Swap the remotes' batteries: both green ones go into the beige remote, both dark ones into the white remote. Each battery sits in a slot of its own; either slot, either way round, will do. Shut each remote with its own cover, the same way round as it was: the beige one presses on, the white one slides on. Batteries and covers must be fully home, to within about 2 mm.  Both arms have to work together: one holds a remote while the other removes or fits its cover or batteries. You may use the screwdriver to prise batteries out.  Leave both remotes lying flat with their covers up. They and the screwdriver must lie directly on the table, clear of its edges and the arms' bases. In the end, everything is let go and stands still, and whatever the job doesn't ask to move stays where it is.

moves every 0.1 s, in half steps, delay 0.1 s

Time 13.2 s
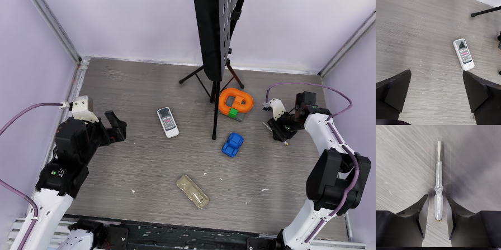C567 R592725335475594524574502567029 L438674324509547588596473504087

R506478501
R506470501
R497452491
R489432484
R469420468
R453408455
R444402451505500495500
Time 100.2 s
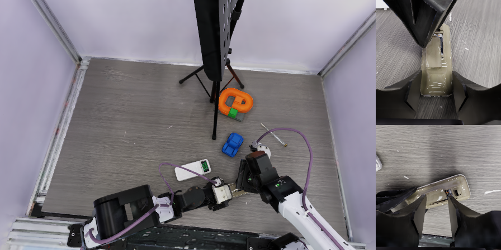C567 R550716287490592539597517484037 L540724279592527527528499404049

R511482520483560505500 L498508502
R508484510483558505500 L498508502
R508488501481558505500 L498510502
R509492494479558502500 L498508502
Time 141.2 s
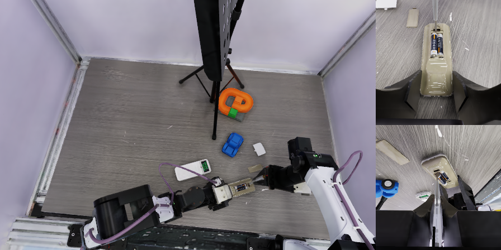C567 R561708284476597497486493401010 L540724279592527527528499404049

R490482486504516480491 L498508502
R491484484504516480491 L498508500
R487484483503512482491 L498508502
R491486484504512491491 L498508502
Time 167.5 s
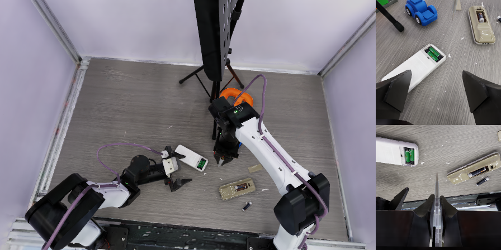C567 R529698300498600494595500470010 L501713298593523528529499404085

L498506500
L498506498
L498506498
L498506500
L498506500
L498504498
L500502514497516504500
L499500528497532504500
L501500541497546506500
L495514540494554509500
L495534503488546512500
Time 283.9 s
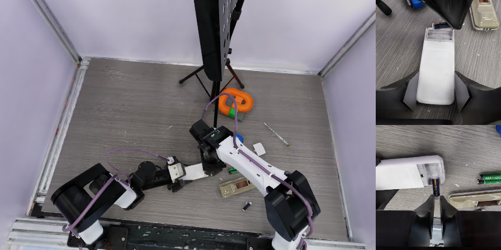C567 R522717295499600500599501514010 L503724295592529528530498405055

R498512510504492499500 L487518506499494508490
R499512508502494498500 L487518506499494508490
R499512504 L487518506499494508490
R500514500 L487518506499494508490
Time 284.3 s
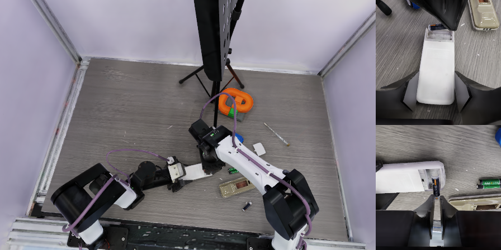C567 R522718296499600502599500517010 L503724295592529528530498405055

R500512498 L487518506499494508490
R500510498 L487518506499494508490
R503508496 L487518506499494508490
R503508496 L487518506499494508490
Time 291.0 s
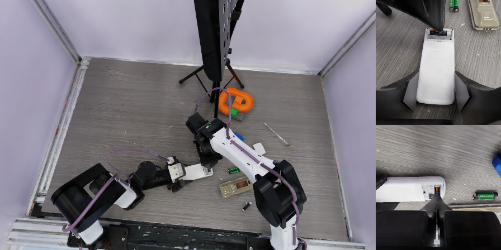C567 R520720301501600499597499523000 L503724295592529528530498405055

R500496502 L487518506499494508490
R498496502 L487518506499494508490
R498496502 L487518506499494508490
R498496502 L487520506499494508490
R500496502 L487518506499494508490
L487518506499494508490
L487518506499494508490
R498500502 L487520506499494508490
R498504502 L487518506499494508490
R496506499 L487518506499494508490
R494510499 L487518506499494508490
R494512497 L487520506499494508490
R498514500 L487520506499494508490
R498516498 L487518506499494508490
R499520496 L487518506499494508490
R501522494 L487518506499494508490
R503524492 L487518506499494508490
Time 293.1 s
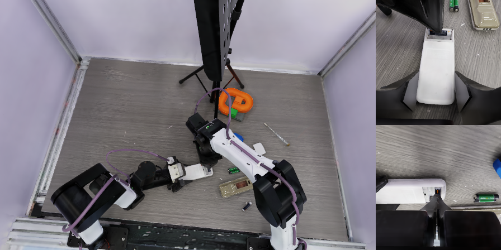C567 R520721302500600500597500523000 L503724295592529528530498405055

R504520489 L487518506499494508490
R504520491 L487518506499494508490
R504520491 L487520506499494508490
R504518491 L487518506499494508490
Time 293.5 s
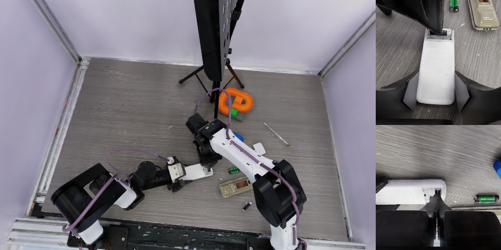C567 R520721302500600500597500523000 L503724295592529528530498405055

R504516491 L487518506499494508490
R506514491 L487518506499494508490
R503508494 L487520506499494508490
R503506496 L487518506499494508490
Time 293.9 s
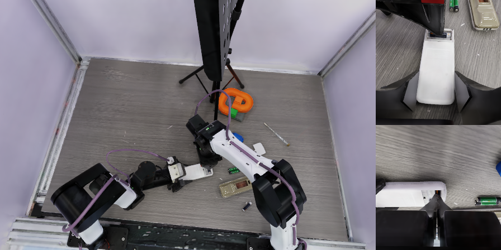C567 R520723301500600500597500523000 L503724295592529528530498405055

R503506494 L487518506499494508490
R503504494 L487518506499494508490
R503504494 L487518506499494508490
R503504494 L487518506499494508490
R501504496 L487518506499494508490
R501504496 L487518506499494508490
R501504496 L487518506499494508490
R501504496 L487518506499494508490
R501504496 L487518506499494508490
R504496501 L487518506499494508490
R506490503500502500500 L487518506499494508490
R506476503 L487518506499494508490
R506464503 L487518506499494508490
R516452491500514500500 L487518506499494508490
R528440481500528500500 L487520506499494508490
R544438467502540502528 L487518506499494508490
R552436460506548503528 L487518506499494508490
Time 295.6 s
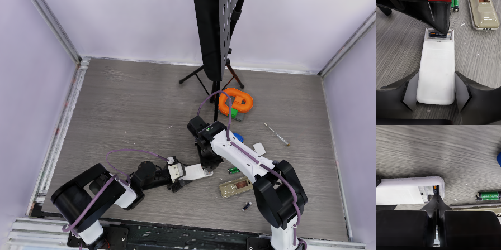C567 R522722298502600497599499517002 L503724295592529528530498405055

R558444460507552505524 L487518506499494508490
R555454465508554503500 L487520506499494508490
R551466466508554503500 L487520506499494508490
R548470470509556504500 L487518506499494508490
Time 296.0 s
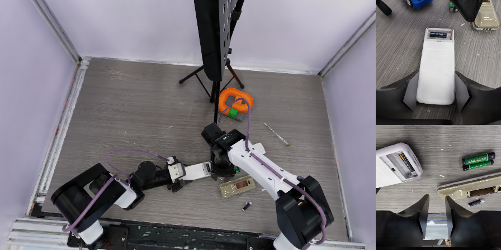C567 R532717289502600496600497494028 L503724295592529528530498405055

R548474470511556506500 L487518506499494508490
R548474472513556506500 L487518506499494508490
R547476474513556506500 L487520506499494508490
R547480476511554504500 L487518506499494508490
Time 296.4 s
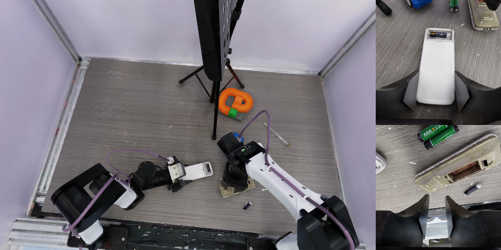C567 R541716280502600496595497469028 L503724295592529528530498405055

R547486474509554504500 L487518506499494508490
R545488474509552504500 L487518506499494508490
R531488485509540504500 L487518506499494508490
R526488490509536504500 L487518506499494508490
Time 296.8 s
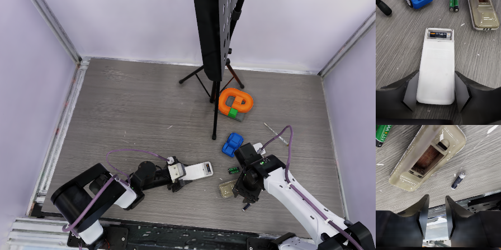C567 R549716272502600496584497446028 L503724295592529528530498405055

R523490496508530503500 L487518506499494508490
R526494490506530503500 L487520506499494508490
R523492494508526501500 L487518506499494508490
R516492499508522501500 L487518506499494508490
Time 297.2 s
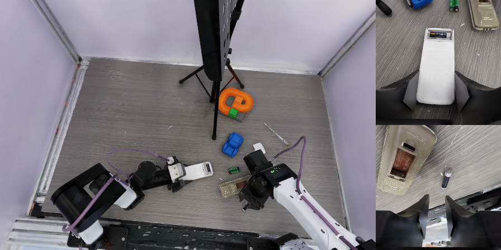C567 R553717268501600497575497434028 L503724295592529528530498405055

R514492502508518501500 L487518506499494508490
R513496504506518501500 L487518506499494508490
R513496504506516501500 L487518506499494508490
R511496506508516501500 L487518506499494508490
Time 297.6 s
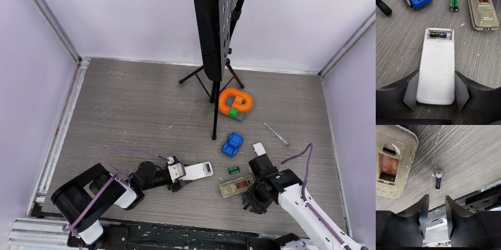C567 R556718266501600497569497428028 L503724295592529528530498405055

R511496508508514501500 L487518506499494508490
R506492511510510502500 L487518506499494508490
R503490515508506501500 L487520506499494508490
R501488518508504501500 L487520506499494508490
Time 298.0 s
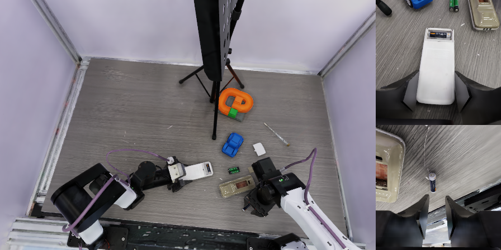C567 R557719264501600497565497424028 L503724295592529528530498405055

R501488518508502501500 L487518506499494508490
R501488518508502501500 L487518506499494508490
R501488516508502501500 L487520506499494508490
R501488516508502501500 L487518506499494508490
R501488514508502501500 L487518506499494508490
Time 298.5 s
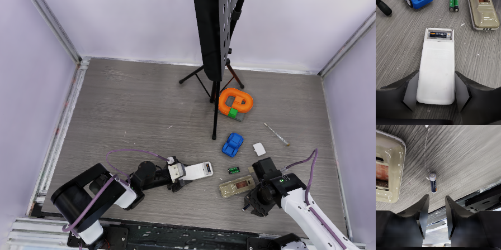C567 R557719265500600497564498423028 L503724295592529528530498405055

R500490512 L487518506499494508490
R498492512 L487520506499494508490
R498494510 L487520506499494508490
R499496508 L487518506499494508490
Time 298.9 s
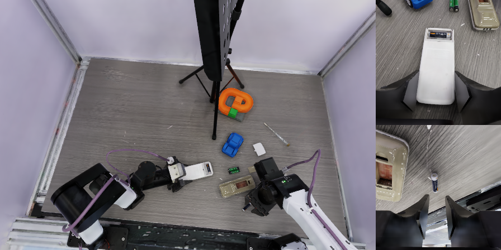C567 R557718266500600500563500423028 L503724295592529528530498405055

R499498504 L487518506499494508490
L487518506499494508490
L487518506499494508490
L487518506499494508490
L487518506499494508490
R502512498 L487518506499494508490
R502522498 L487518506499494508490
R502530498498502500500 L487518506499494508490
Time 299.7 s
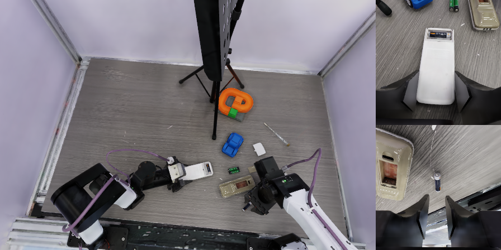C567 R557718267499600501563501423028 L503724295592529528530498405055

R503536492 L487520506499494508490
R507540485492502497500 L487518506499494508490
R507536483492502497500 L487518506499494508490
R507532483494502499500 L487518506499494508490
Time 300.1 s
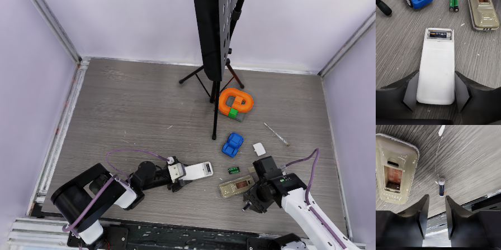C567 R556720268499600502563503423028 L503724295592529528530498405055

R507530483494502499500 L487518506499494508490
R507530481494502499500 L487518506499494508490
R507530483494502497500 L487518506499494508490
R507532481492502497500 L487518506499494508490
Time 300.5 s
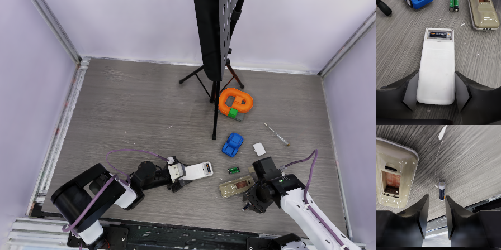C567 R556722268499600503563503423028 L503724295592529528530498405055

R507528481492502497500 L487518506499494508490
R507524481492502497500 L487518506499494508490
R508518479492502497500 L487518506499494508490
R508518479492502497500 L487520506499494508490
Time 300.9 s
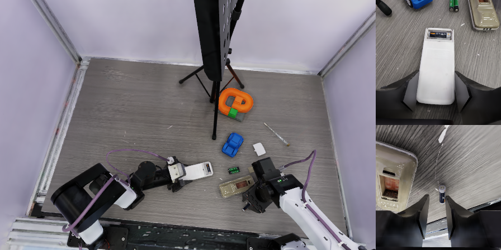C567 R556724269499600503563503422028 L503724295592529528530498405055

R508518477492502497478 L487518506499494508490
R508518477492502497478 L487518506499494508490
R507516481492500499485 L487518506499494508490
R507514483494500497500 L487520506499494508490
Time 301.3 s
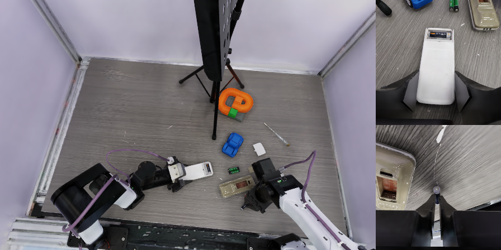C567 R556724268499600503563503422007 L503724295592529528530498405055

R507512483494500497500 L487520506499494508490
R507512483494500497500 L487518506499494508490
R507512483494500497500 L487518506499494508490
R507514483494500497500 L487518506499494508490
R507514483494500497500 L487518506499494508490
R507512483494500497500 L487518506499494508490
R507512483494500497500 L487518506499494508490
R507514483494500497500 L487518506499494508490
R507512483494500497500 L487518506499494508490
R507512483494500497500 L487518506499494508490
R507514483494500497500 L487518506499494508490
R507514483494500497500 L487518506499494508490
R507512483494500497500 L487518506499494508490
R507512483494500497500 L487518506499494508490
R507512483494500497500 L487518506499494508490
R504506491496500499513 L487520506499494508490
R502500500500500500513 L487518506499494508490
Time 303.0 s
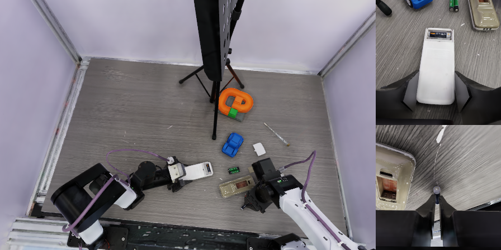C567 R556724268499600503562503422008 L503724295592529528530498405055

R500500500500500500511 L487518506499494508490
R499496504 L487518506499494508490
R499498504 L487518506499494508490
R499502504500500500500 L487518506499494508490
R497504504498500500500 L487518506499494508490
R498506502 L487518506499494508490
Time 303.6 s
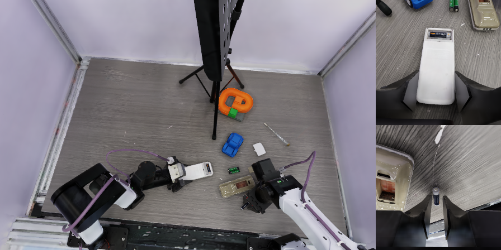C567 R557725268499600502562502422019 L503724295592529528530498405055

R498506502496498499500 L487518506499494508490
R497504504 L487518506499494508490
R498504502 L487518506499494508490
R497500504 L487518506499494508490
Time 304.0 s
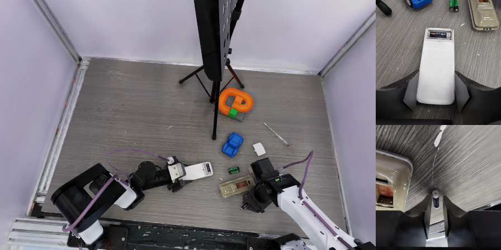C567 R557726268500600500562501422019 L503724295592529528530498405055

L487518506499494508490
L487518506499494508490
L487518506499494508490
L487518506499494508490
L487518506499494508490
L487518506499494508490
L487518506499494508490
L487518506499494508490
L487518506499494508490
L487518506499494508490
L487518506499494508490
L487518506499494508490
L487518506499494508490
L487518506499494508490
L487518506499494508490
R500502502 L487518506499494508490
L487518506499494508490
L487518506499494508490
L487518506499494508490
L487518506499494508490
L487518506499494508490
R498502502498498500488 L487518506499494508490
R500502502498498500488 L487518506499494508490
R497502504500498500491 L487518506499494508490
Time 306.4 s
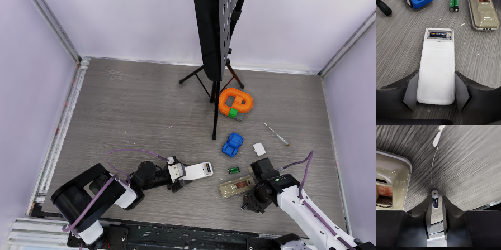C567 R557726267500600500562500422013 L503724295592529528530498405055

R497502506 L487518506499494508490
R497502506 L487518506499494508490
R497502506 L487518506499494508490
R497502506 L487518506499494508490
R497502506 L487518506499494508490
R497502506 L487518506499494508490
R497502506 L487518506499494508490
R497502506 L487518506499494508490
R497502506 L487518506499494508490
R497502506 L487518506499494508490
R497502506 L487518506499494508490
R497502506 L487520506499494508490
R497502506 L487518506499494508490
R497502506 L487518506499494508490
R497502506 L487518506499494508490
R497502506 L487518506499494508490
R499496504502500500500 L487518506499494508490
R502490500500502500500 L487518506499494508490
R502482500 L487518506499494508490
R502472500 L487518506499494508490
R500458502 L487518506499494508490
R499446504 L487520506499494508490
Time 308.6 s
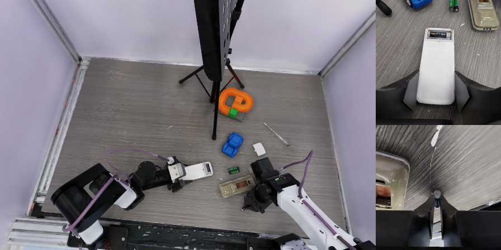C567 R557726267501600498562498422010 L503724295592529528530498405055

R485440518504486501500 L487518506499494508490
R469440527504472501500 L487518506499494508490
R455452537502458500500 L487518506499494508490
R444464541498448500500 L487518506499494508490
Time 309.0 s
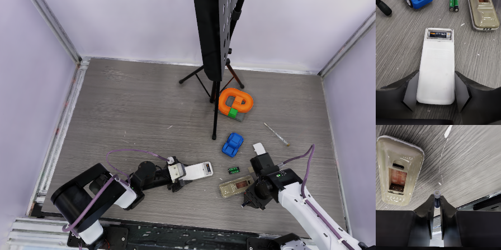C567 R554719271500600501566500425010 L503724295592529528530498405055

R444476543498446500500 L487518506499494508490
R443480545498444500500 L487518506499494508490
R443480547500442502500 L487520506499494508490
R440482550502442502500 L487518506499494508490
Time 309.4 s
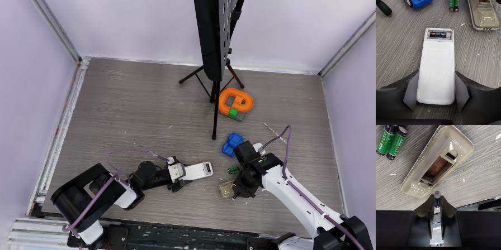C567 R545718278501600499582499443010 L503724295592529528530498405055

R440482550502440502500 L487518506499494508490
R439484548502440502500 L487518506499494508490
R439484548502440502500 L487518506499494508490
R441486548500440500500 L487518506499494508490
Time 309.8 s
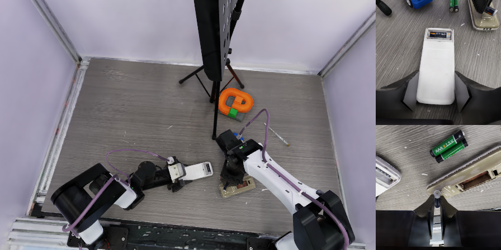C567 R536718287500600500594500467010 L503724295592529528530498405055

R443486547500440500500 L487518506499494508490
R446488543500442500500 L487518506499494508490
R463486528500454500500 L487518506499494508490
R470486521498458500500 L487518506499494508490
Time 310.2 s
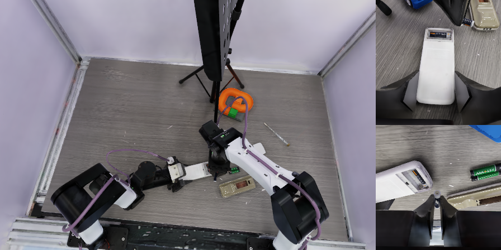C567 R526720295500600500600500491010 L503724295592529528530498405055

R476484518498464500500 L487518506499494508490
R474486520500466500500 L487518506499494508490
R474486518500470500500 L487518506499494508490
R482484509500474500500 L487518506499494508490
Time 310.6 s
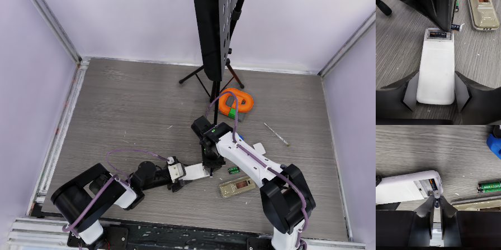C567 R522721299500600500600500506010 L503724295592529528530498405055

R484484509500478500500 L487518506499494508490
R486486508500480500500 L487518506499494508490
R484488509500480500500 L487518506499494508490
R482490509500480500500 L487518506499494508490
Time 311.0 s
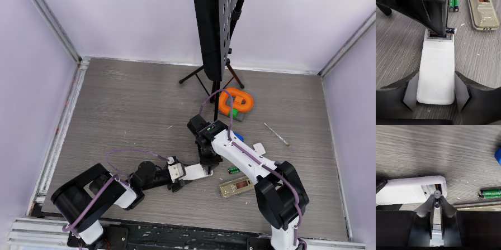C567 R520721301500600500599500514010 L503724295592529528530498405055

R484488507500480500500 L487518506499494508490
R487486506500484502500 L487518506499494508490
R491486505502488502500 L487518506499494508490
R491486505502492502500 L487518506499494508490
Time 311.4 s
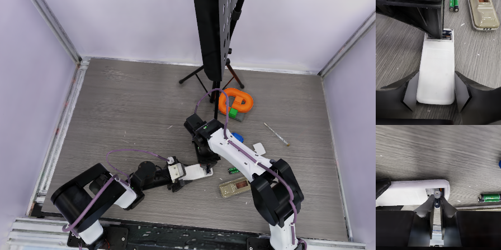C567 R519722301501600499598500520010 L503724295592529528530498405055

R491484503502494502500 L487518506499494508490
R491484503502494502500 L487518506499494508490
R491484503502494502500 L487518506499494508490
R493486503502494502500 L487518506499494508490
R496488499 L487518506499494508490
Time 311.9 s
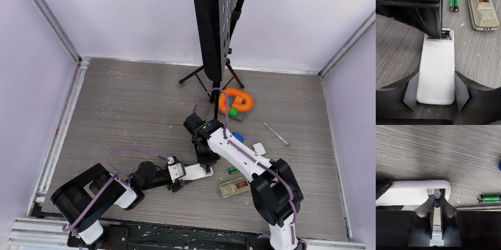C567 R518721302500600500598500522010 L503724295592529528530498405055

R499492496 L487518506499494508490
R501494496 L487518506499494508490
R500494498 L487518506499494508490
R498496500 L487518506499494508490
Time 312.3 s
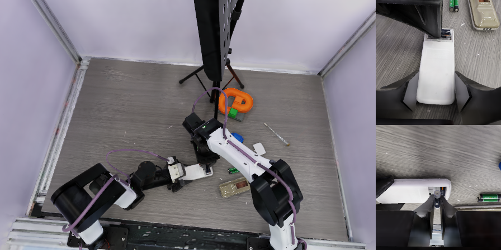C567 R518721302500600499597500524010 L503724295592529528530498405055

R498496502 L487518506499494508490
R498496502 L487518506499494508490
R498496502 L487518506499494508490
R498496502 L487518506499494508490
R498496502 L487518506499494508490
R498496502 L487518506499494508490
L487518506499494508490
L487518506499494508490
R498500502 L487518506499494508490
R498502502 L487518506499494508490
R498506502 L487518506499494508490
R498508502 L487518506499494508490
R498510502 L487518506499494508490
R498512502 L487518506499494508490
R498516502 L487518506499494508490
R500518500 L487518506499494508490
R500518500 L487518506499494508490
R500518498 L487518506499494508490
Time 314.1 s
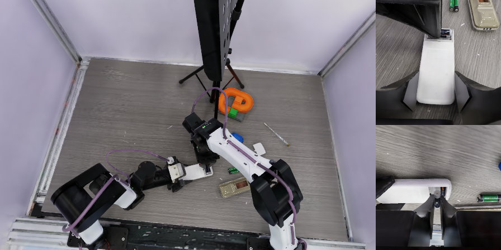C567 R518721302500600500597500524010 L503724295592529528530498405055

R503516496 L487518506499494508490
R503516494 L487518506499494508490
R503516494 L487518506499494508490
R503516494 L487518506499494508490
R505514495 L487518506499494508490
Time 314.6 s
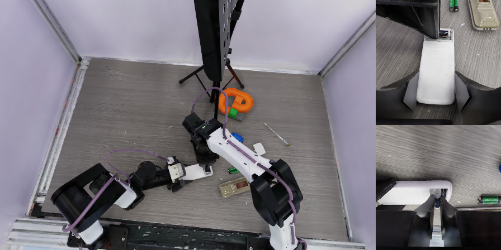C567 R517721302499600500597500524010 L503724295592529528530498405055

R503510496 L487518506499494508490
R503508496 L487518506499494508490
R502506498 L487518506499494508490
R502506498 L487518506499494508490
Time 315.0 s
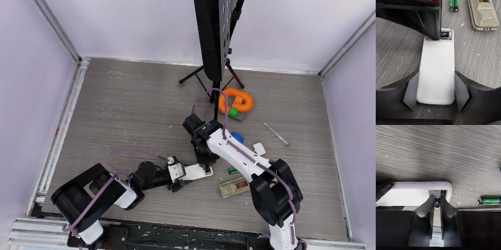C567 R518722302500600500597500524010 L503724295592529528530498405055

R500504498 L487518506499494508490
L487518506499494508490
R500504498 L487518506499494508490
L487518506499494508490
L487518506499494508490
L487518506499494508490
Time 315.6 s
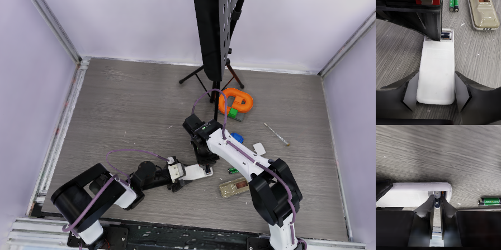C567 R518723302500600500597500524010 L503724295592529528530498405055

L487518506499494508490
L487518506499494508490
R500498500500500500507 L487518506499494508490
R500498500500500500507 L487518506499494508490
R500498502500500500506 L487518506499494508490
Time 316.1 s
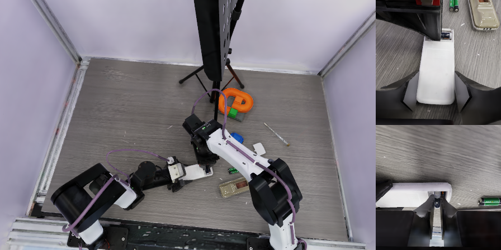C567 R518723302500600500597500524013 L503724295592529528530499405055

L487518506499494508490
R500492502 L487518506499494508490
R500486502 L487518506499494508490
R500480502 L487518506499494508490
R500474502 L487518506499494508490
R502474498 L487518506499494508490
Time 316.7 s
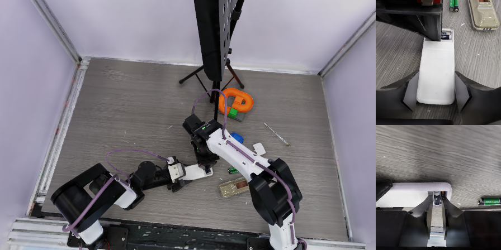C567 R518723302500600499597500524016 L503724295592529528530499405055

R505474497 L487518506499494508490
R502476498502500502484 L487520506499494508490
R502478500504500503484 L487518506499494508490
R502478500504500503490 L487518506499494508490
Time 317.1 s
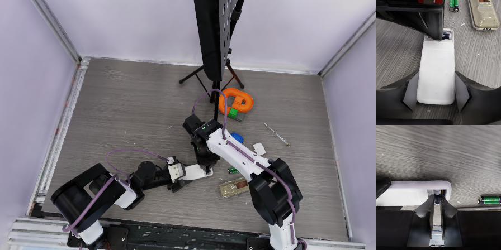C567 R518722301501600498597500524010 L503724295592529528530499405055

R502478500504500501492 L487518506499494508490
R502478500504500501492 L487518506499494508490
R502478500504500501492 L487518506499494508490
R502478500 L487518506499494508490
R502480500 L487518506499494508490
R502482500 L487518506499494508490
